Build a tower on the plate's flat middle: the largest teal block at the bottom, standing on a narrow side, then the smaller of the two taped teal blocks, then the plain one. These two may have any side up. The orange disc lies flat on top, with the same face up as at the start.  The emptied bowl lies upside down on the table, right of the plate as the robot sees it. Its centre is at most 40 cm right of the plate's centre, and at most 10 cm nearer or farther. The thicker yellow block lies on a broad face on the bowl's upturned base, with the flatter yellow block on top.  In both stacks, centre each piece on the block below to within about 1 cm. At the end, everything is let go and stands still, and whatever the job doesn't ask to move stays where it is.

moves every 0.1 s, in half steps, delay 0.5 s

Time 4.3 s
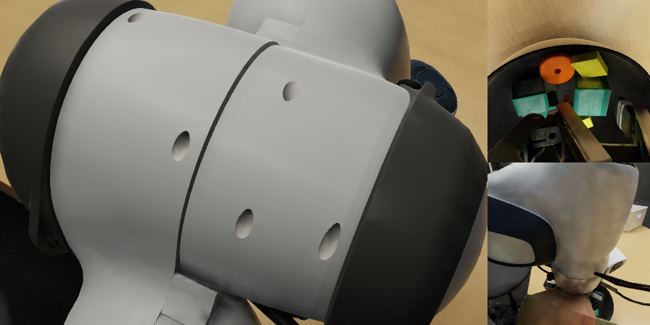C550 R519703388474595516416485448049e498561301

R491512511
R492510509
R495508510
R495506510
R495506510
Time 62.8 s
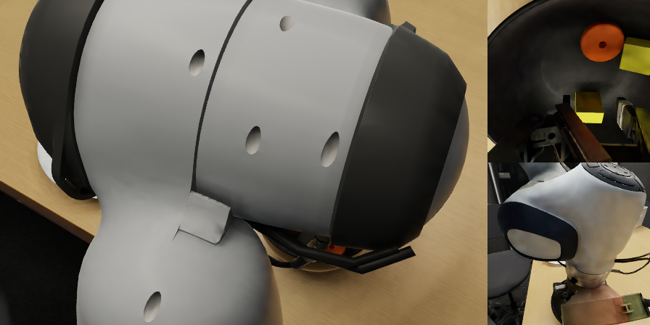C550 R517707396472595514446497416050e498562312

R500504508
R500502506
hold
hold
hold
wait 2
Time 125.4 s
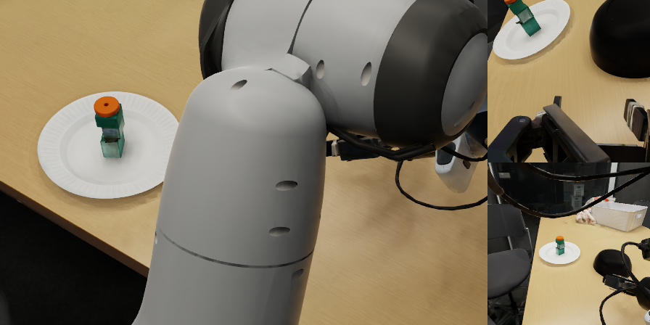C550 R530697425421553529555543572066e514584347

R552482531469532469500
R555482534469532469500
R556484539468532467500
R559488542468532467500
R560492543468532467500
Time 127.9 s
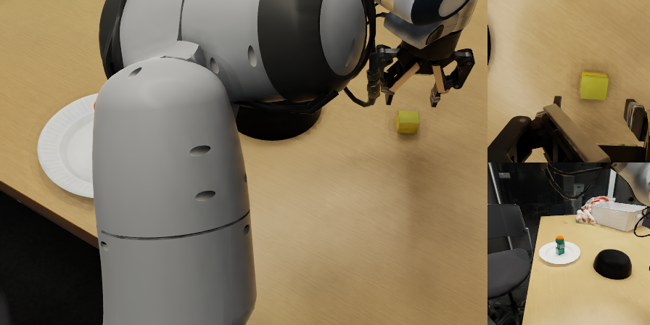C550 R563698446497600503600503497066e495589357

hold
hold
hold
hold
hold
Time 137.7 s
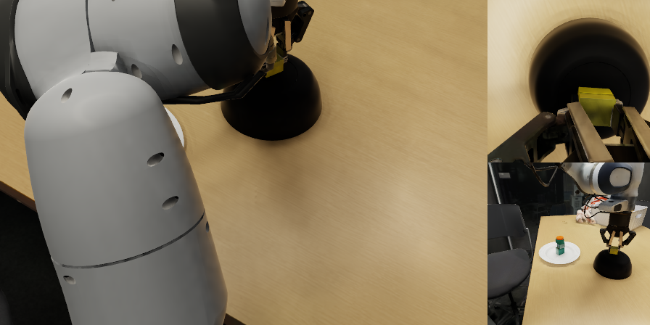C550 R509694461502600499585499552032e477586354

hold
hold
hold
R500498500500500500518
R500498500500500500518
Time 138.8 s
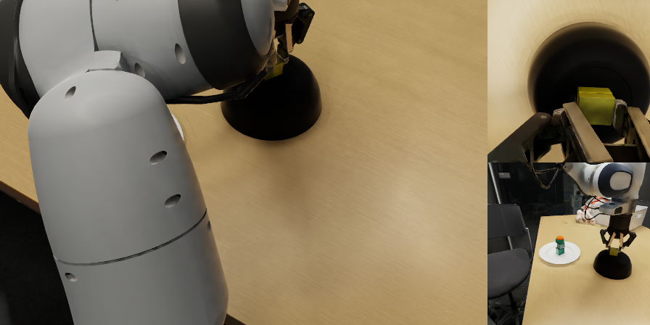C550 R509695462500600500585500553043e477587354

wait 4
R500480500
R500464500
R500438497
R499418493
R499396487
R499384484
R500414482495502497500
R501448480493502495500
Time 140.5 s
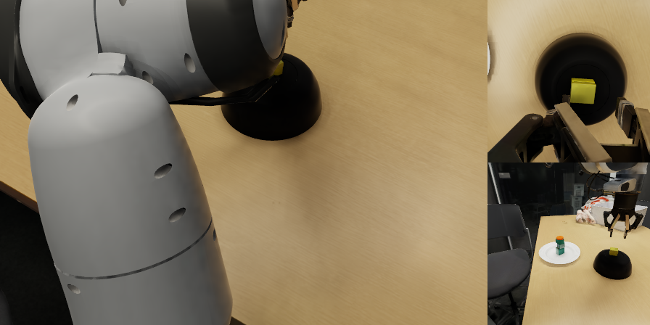C550 R509676465497600503584501554050e479582350

R502500493496504496500
R502500496
hold
hold
hold
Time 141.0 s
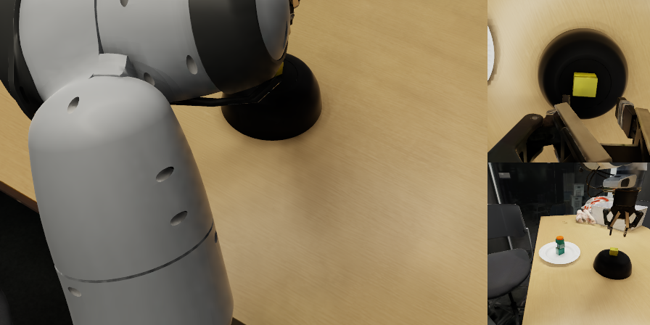C550 R509675463498600501585501553050e479581349

hold
hold
hold
hold
hold
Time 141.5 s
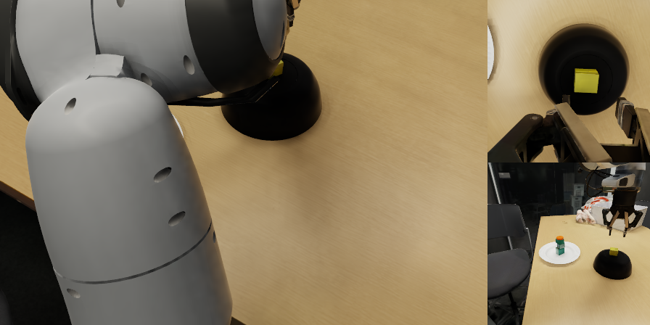C550 R509675462500600499586500552050e479581349

hold
hold
hold
hold
hold
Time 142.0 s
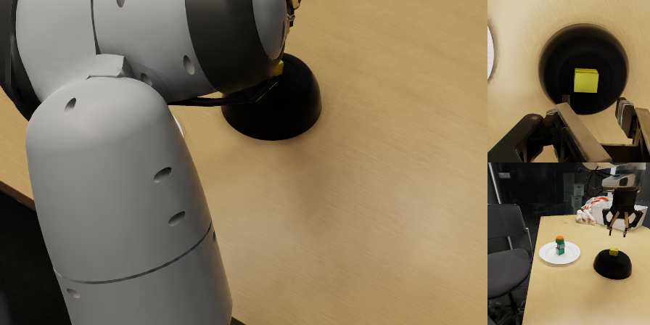C550 R509675462500600499586500552050e479581349

hold
hold
hold
hold
hold
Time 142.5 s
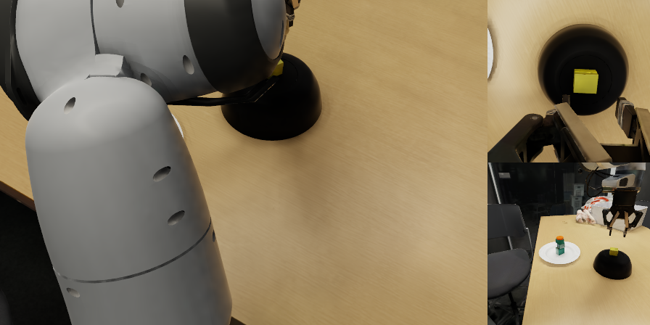C550 R509675462500600499585500552050e479582349

done
